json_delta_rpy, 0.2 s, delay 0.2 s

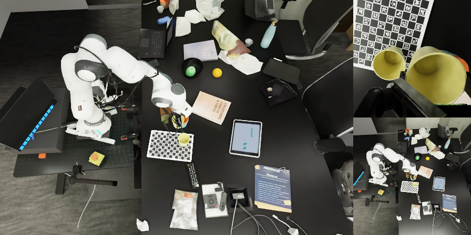R 508 -37 205, 1 -1 -100, -6 100 -1, 78. Camera 461 -681 1495, 3 46 -89, 100 -7 0

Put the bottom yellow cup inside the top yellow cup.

{"arm": {"position": {"x": 5.2, "y": -16.1, "z": -3.8}, "grip": 0.43}}
